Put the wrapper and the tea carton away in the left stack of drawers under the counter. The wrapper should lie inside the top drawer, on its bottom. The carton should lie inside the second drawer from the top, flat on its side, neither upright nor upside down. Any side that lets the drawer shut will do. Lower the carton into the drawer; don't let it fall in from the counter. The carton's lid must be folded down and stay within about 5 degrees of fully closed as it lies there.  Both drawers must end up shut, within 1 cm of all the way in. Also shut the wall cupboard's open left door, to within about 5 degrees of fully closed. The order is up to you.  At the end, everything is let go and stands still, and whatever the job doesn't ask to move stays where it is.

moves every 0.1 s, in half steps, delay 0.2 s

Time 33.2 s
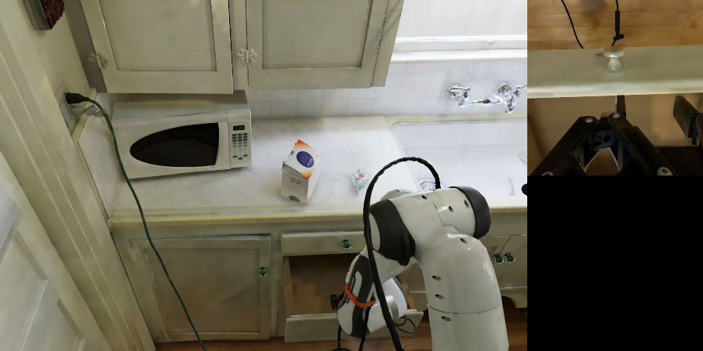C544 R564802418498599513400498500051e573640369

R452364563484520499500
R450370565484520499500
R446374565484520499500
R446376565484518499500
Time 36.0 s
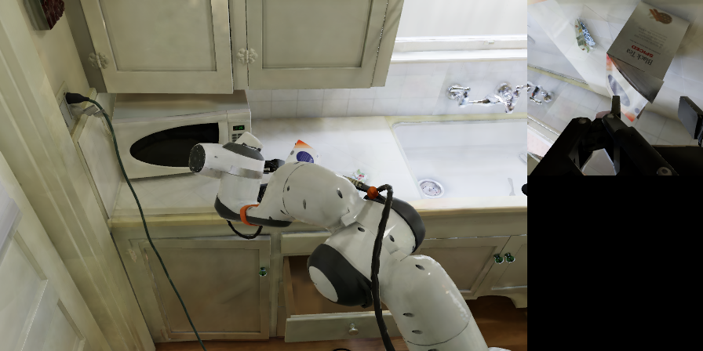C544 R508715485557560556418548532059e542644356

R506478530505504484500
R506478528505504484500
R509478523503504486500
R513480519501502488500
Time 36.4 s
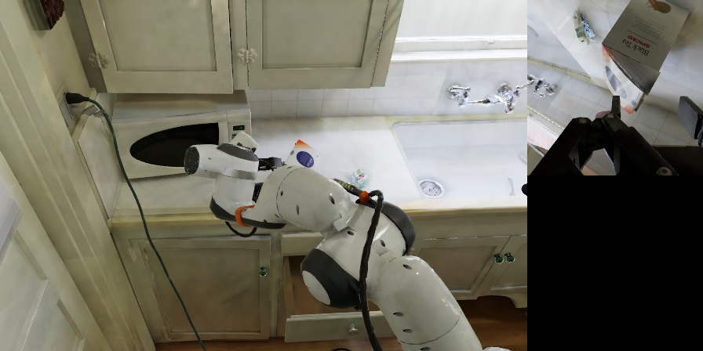C544 R506715488559557558420549534059e540649358

R517478515501502488500
R519478511499502488500
R521478509499502488500
R520480507499502488500
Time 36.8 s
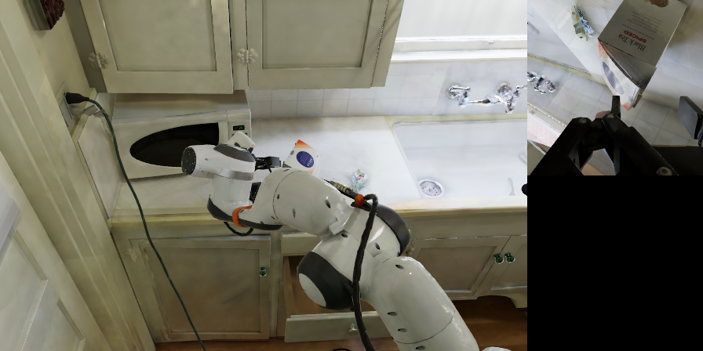C544 R506715489559556558420549535059e539651358

R516484507499502490500
R510490505498500494500
R504496504
hold
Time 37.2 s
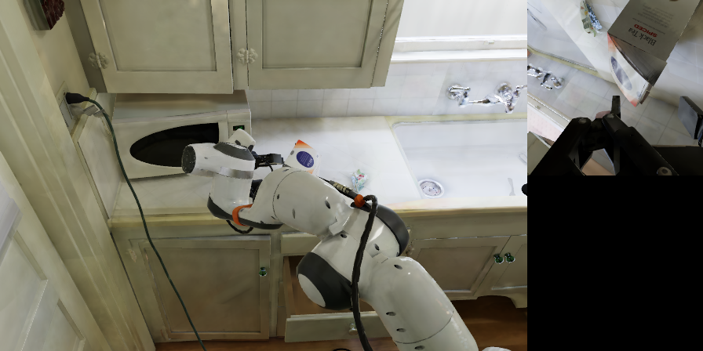C544 R508713490562553558423552536059e539652359

hold
hold
hold
hold
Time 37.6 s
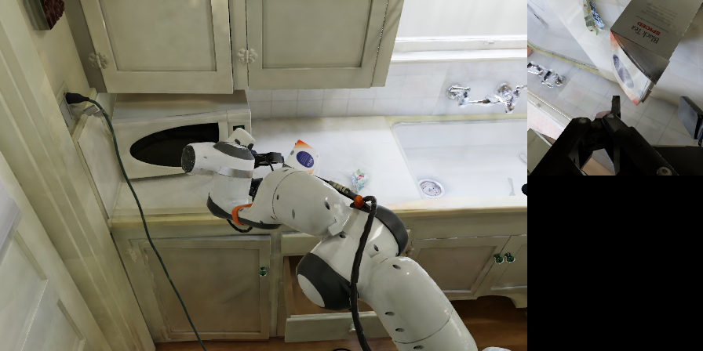C544 R508712490563553558423553535059e539653360

R515518517496500500500
R530536536492502498500
R543552554488502499500
R548564561488502501500
R545566557490502505500
R537560552492500506500
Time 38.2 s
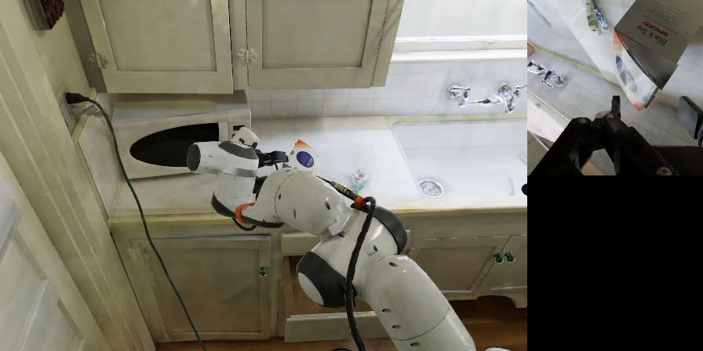C544 R514717496565552555425557534059e540657363

R532536536493502510488
R531512524489504513488
R535488510487506515480
R538472500485508515488
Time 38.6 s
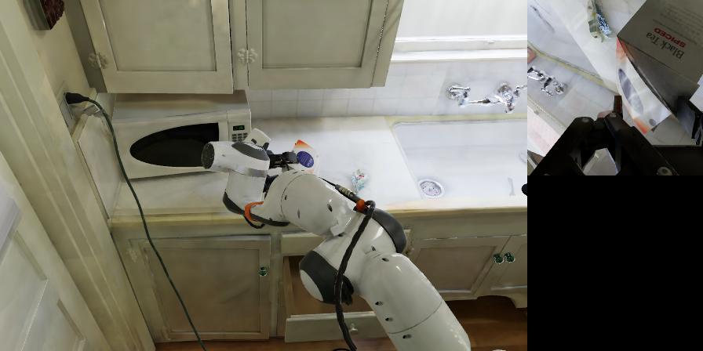C544 R523723501567554552426559534047e543663368

R533476490485508515474
R525482483487506513483
R517488477489506513484
R513494475489504511493
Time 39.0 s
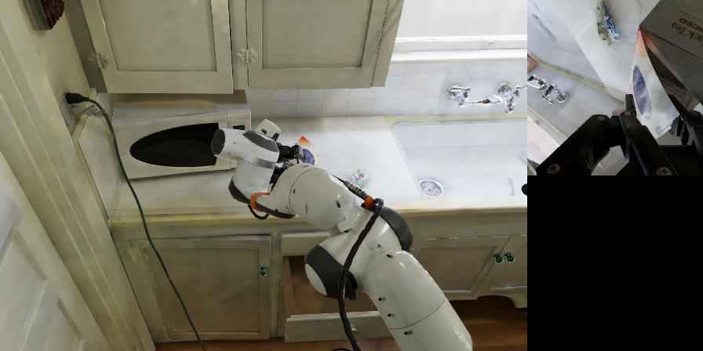C544 R529719503566558548426558534026e545663369

R512498473489504511500
R508500473491504511500
R508502473491504511500
R508502473491504511500
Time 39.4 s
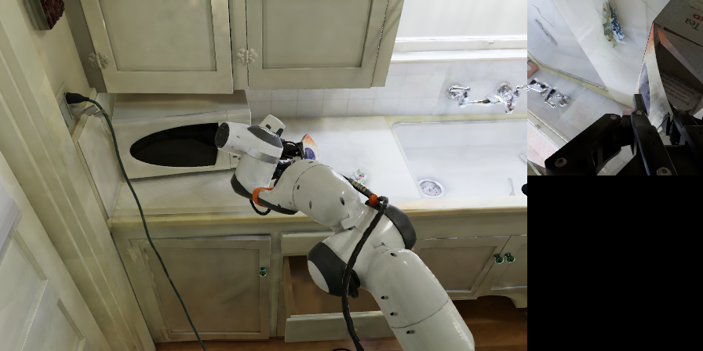C544 R531718503566559546425558534019e546662369

R506502474490504509500
R504502474490502509500
R503504476492502508481
R501504476493502510481
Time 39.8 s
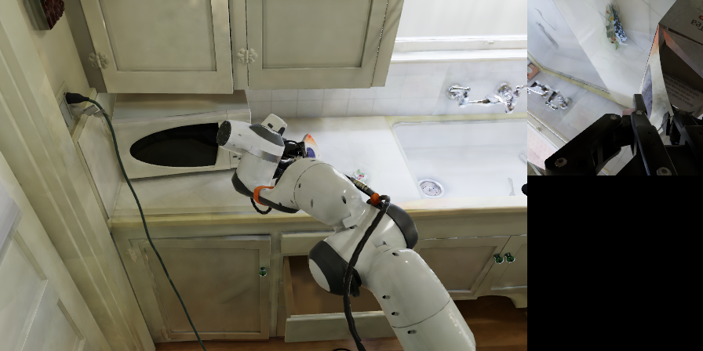C544 R532717503567560545426558534019e547661369

R501504478493502510484
R501504478493502510494
R499504480492502508500
R499506484494500506500
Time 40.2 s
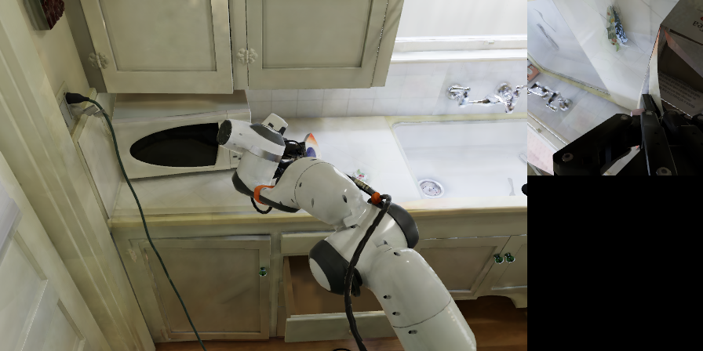C544 R532717502566561544425557534004e547659369

R501508490
R502510494
R502510500
R502508504
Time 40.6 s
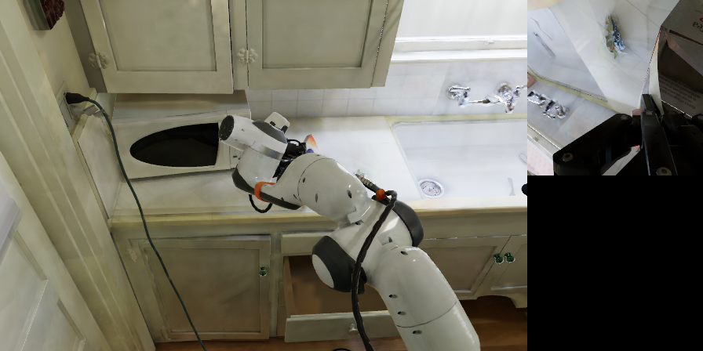C544 R531717499564564542423556533004e548656368

R500508506
R500508506
R500508508
R500508508
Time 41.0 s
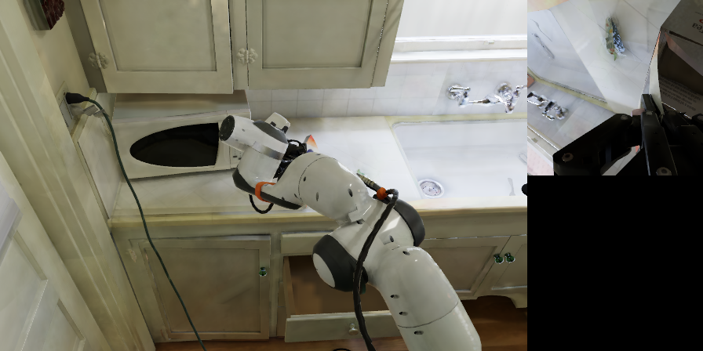C544 R532717499564565542423556532004e548655368

R500508508
R500508508
R500508508
R500508508
R500508508
R500508508
R500508508
R500508506
R500508506
R500508506
R486490501
R474474496
R463456488
R455438479
R469418456
R494404432
R523406411498502496496
R546408397498502494496
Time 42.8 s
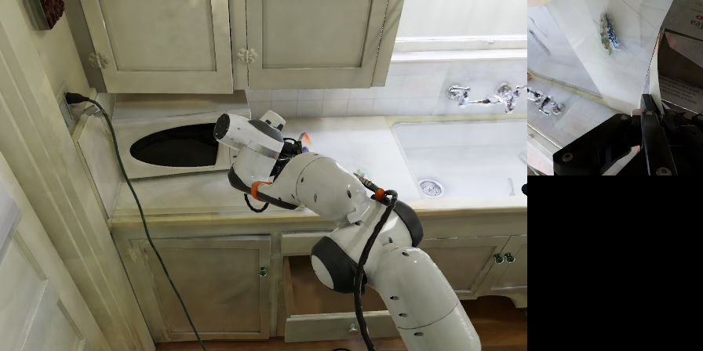C544 R526712497562565544422554531004e548652365

R552420403500502494496
R556436401504496492496
R558450400507490490496
R556458399507486490496
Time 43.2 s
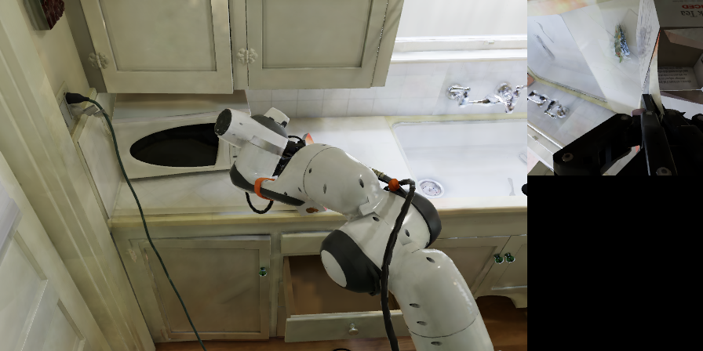C544 R530706486562567541422556527004e551639357

R558462392507484490496
R558460392508484492496
R556458399508484492496
R548456421510488493496
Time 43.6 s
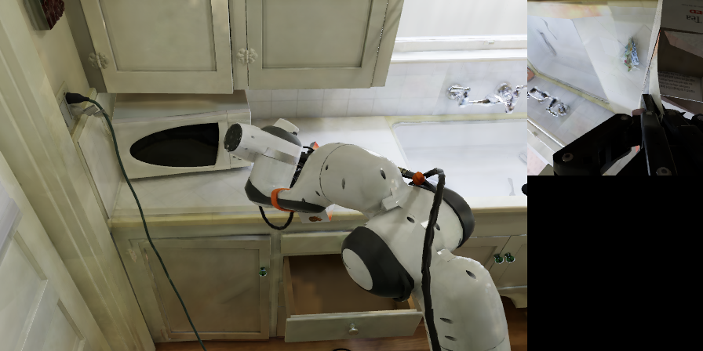C544 R536706474561565546422559521004e557626348

R540456432510490493496
R535456444512490493496
R529456454512492493496
R526456460512492495496
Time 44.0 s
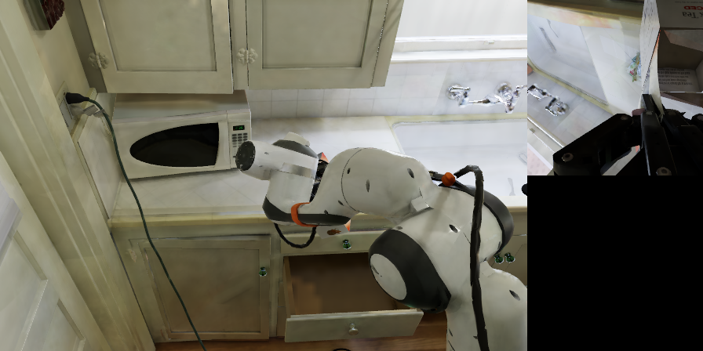C544 R542707463559565548422560515004e564618339

R522454469512494495496
R521452475512496495496
R519452481512496495496
R515452483512496495496
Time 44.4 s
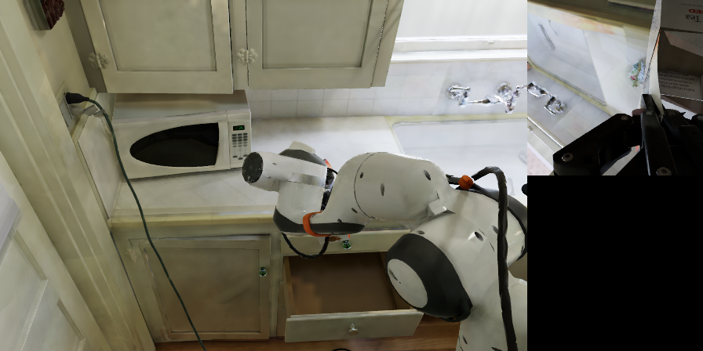C544 R544708458558564550422561512004e567615335

R515452485514496495496
R513452487514496495496
R512450493514498497496
R508450500512498497496
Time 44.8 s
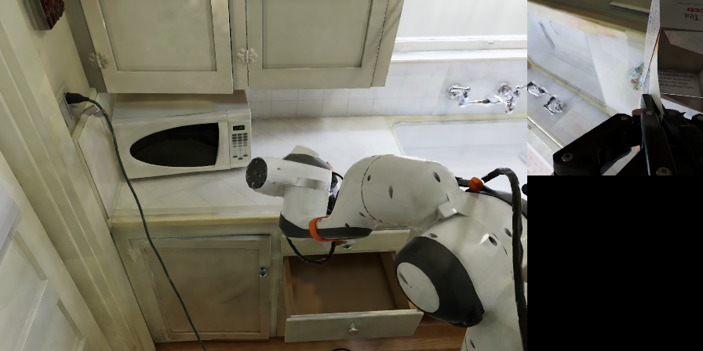C544 R546708455557564551422562510004e569613333

R506450504514500497496
R506450506514500497496
R506452506512500495496
R506458504510500497496
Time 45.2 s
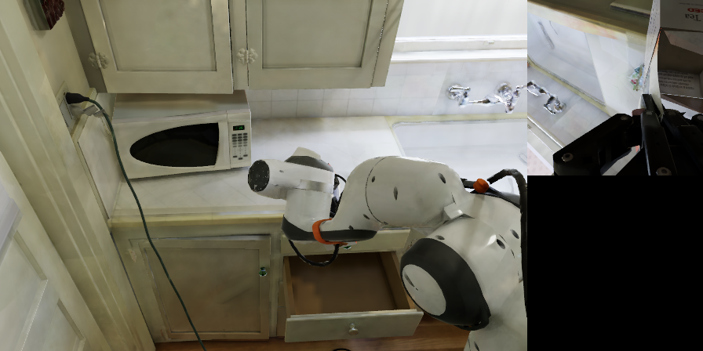C544 R546707454557564552422561510004e571613331

R506470500506502498496
R506482496
R506494496
hold
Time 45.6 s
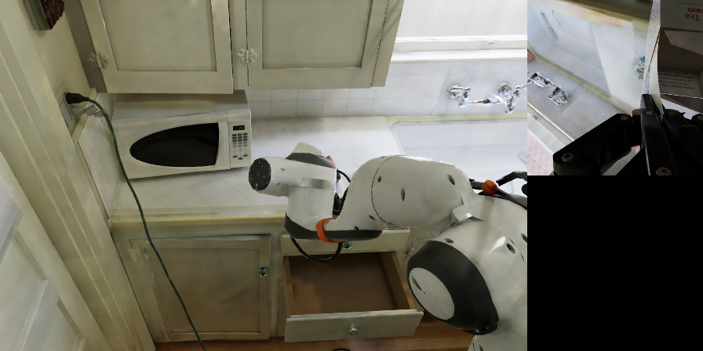C544 R547701455557561555422561512004e572612329

hold
R500504502
R498502504
R498502504
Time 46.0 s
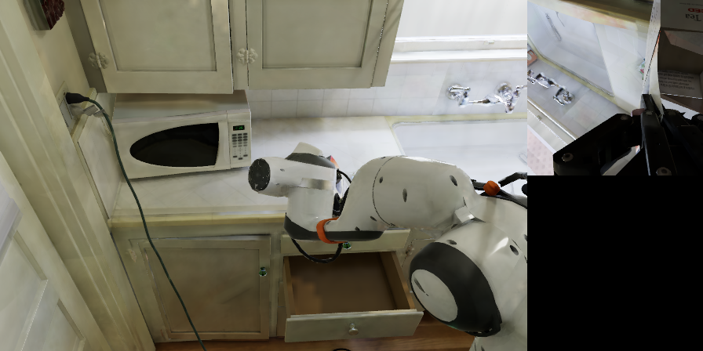C544 R547701454558561555422562513004e572612329

R498502504
R498502504
R498502504
R498502504
R498502504
R518522499500496498496
R538542496500492498496
R557562489500490498496
R547556489500490500496
R551560485498490502496
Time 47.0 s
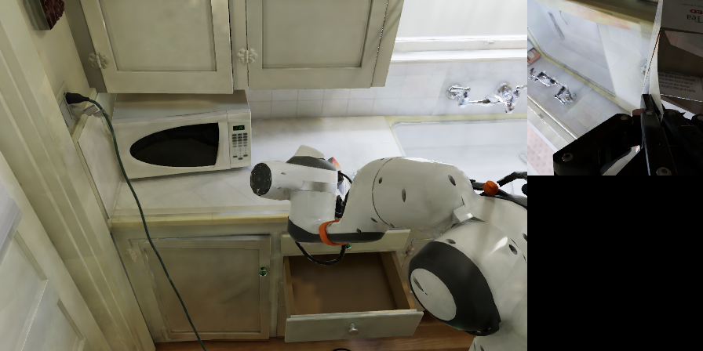C544 R551705454559558556424564512004e572612329

R551560481498488504496
R559566479498486504496
R547552479498488506496
R549552477498488506496
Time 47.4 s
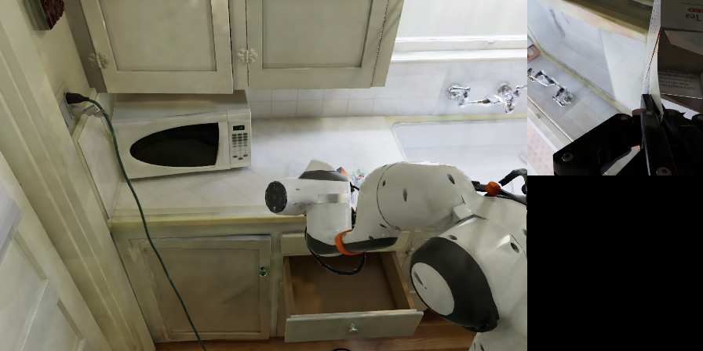C544 R559714453558557558426567509004e574612330

R549554475498488506496
R557562473498486504496
R545550475498490506496
R547556475496490506496
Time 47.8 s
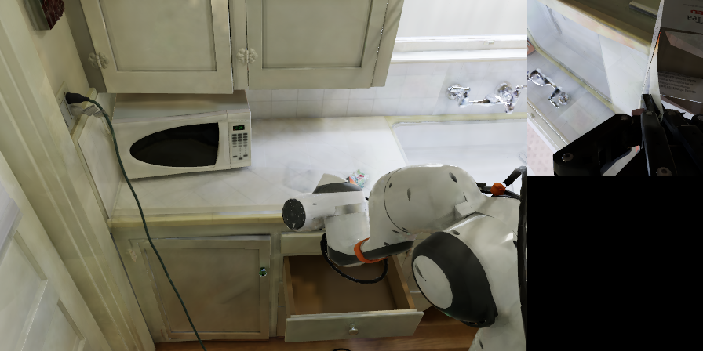C544 R568722452556556561427568506004e575612331

R545562475496488506496
R551572475496488504496
R541562478496490506496
R539570480496490506496
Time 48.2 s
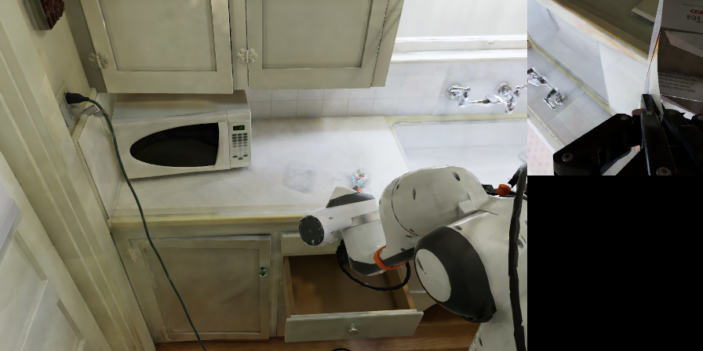C544 R575729450554555564428569502004e576612332

R535576482496490506496
R541588480496488504496
R531574480494492504496
R529580482492496506496
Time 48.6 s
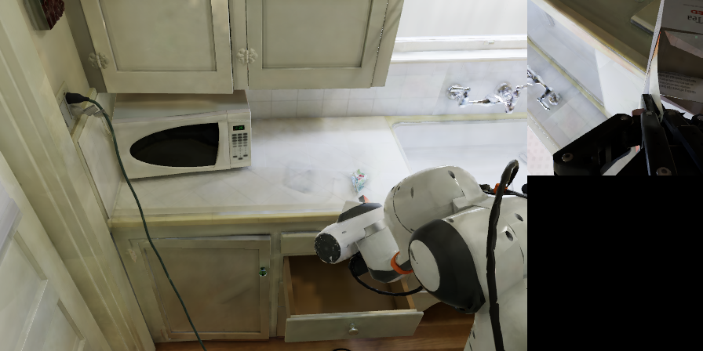C544 R582738449551553568429570499004e575614336

R527586484494498508496
R529596486494498508496
R525580489494500508496
R522586491492502508496
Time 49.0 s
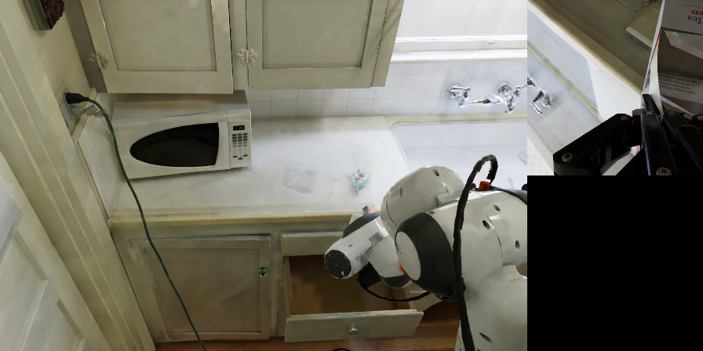C544 R586749447550553569429571497004e572617342

R518592495492502508496
R518602495494500508496
R514586495494502508496
R512594493492502508496
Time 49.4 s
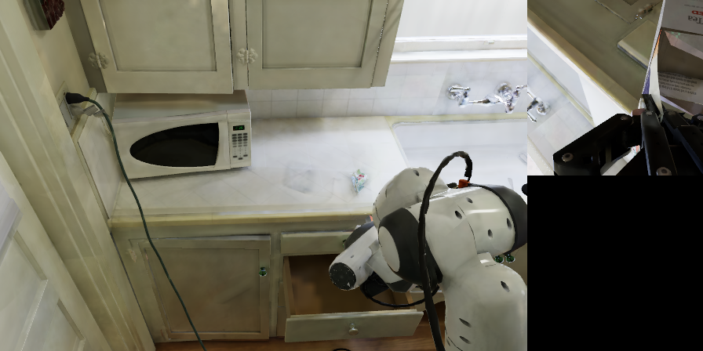C544 R590759447549553569429571497004e568623349

R510598495492502508496
R512606495494502508496
R512588493494502508496
R514592493494504506496
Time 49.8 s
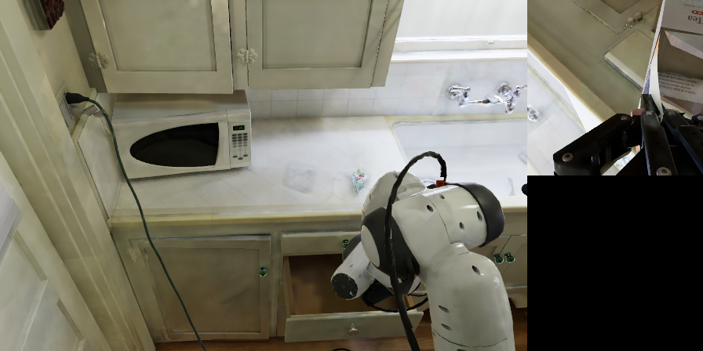C544 R591771447549554569429570496004e564630357

R514596495496504506496
R516604495496504506496
R516586493496504504496
R514590491496504504496
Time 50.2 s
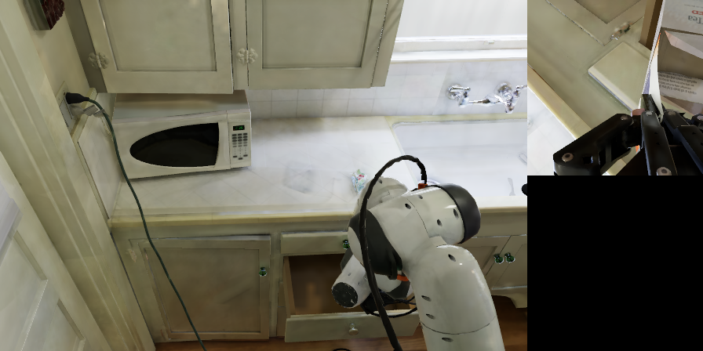C544 R592783447548554569428569495004e561638364

R512594491496504504496e511566549
R510576491496504506496e514552539
R507572490496504506496
R503564488496506506496
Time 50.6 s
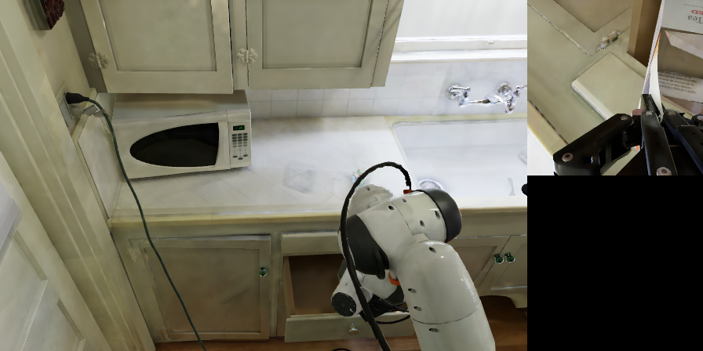C544 R593794448548554569428570495004e560647369

R487548487496506504496
R471538484496506504496
R455526483496506504496
R445518479494508504496
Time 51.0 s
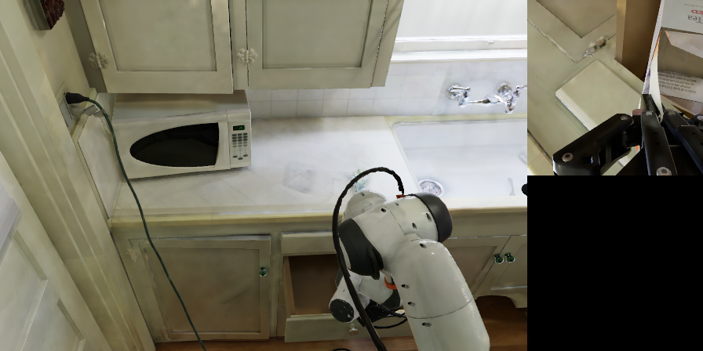C544 R590801448547554570428569494004e559653372

R432516476494508502496
R424516474494508500496
R420524473494506498496
R420530471492506498496
